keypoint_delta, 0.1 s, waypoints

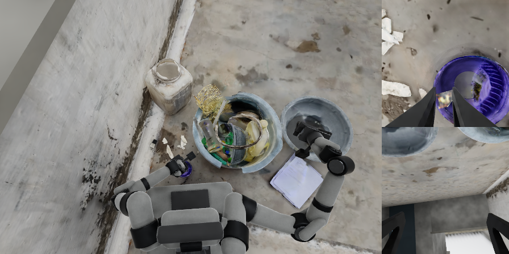R 511 881 337, 18 64 75, -93 -13 34, 89. L -62 1333 272, 15 95 29, 56 16 -81, 18. Camera 1404, -1 93 36, 100 1 0

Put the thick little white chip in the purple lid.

R500499500500501500500500500 L503502495498500500503502493
